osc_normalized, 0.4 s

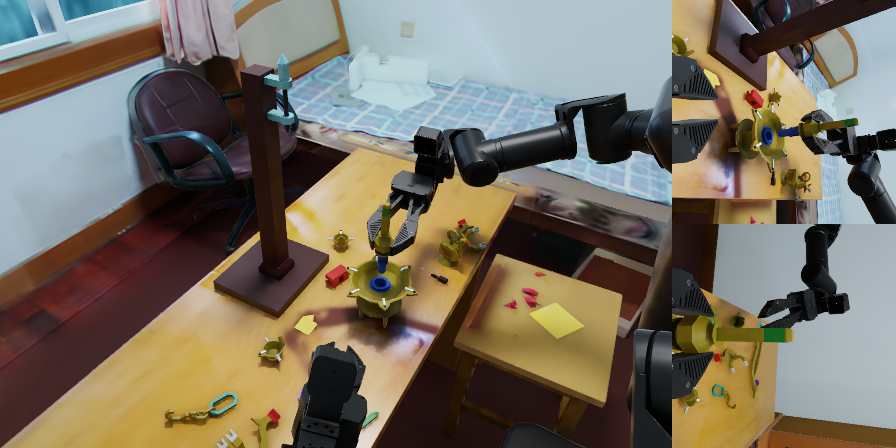R 456 -39 178, -11 97 -20, 99 12 2, 34. L 396 208 163, 44 -82 -38, -90 -39 -19, 19. Camera 149 592 760, 43 -66 -61, -84 -55 0

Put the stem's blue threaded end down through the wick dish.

[-0.011, 0.040, -0.024, 0.045, 0.018, -0.025, 1.00, 0.000, 0.000, 0.000, 0.000, 0.000, 0.000, 0.64]
